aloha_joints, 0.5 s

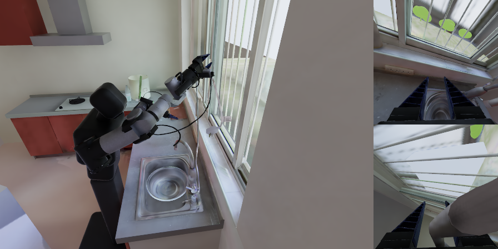R joints -127 -31 71 -48 -175 -14 -72, 617 143 831, 75 51 42, 35 24 -91, 53. L joints 4 36 37 -139 55 64 65, 428 355 345, 94 -12 -31, 1 -92 39, 42. Camera 381 -936 1048, 8 86 -51, 100 -10 0
[0.076, 0.628, 0.654, -2.417, 0.968, 1.120, 1.130, 0.41, -2.208, -0.541, 1.233, -0.838, -3.047, -0.249, -1.255, 0.51]

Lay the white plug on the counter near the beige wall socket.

[0.008, 0.634, 0.663, -2.399, 0.937, 1.137, 1.048, 0.40, -2.190, -0.466, 1.170, -0.841, -3.004, -0.182, -1.232, 0.50]
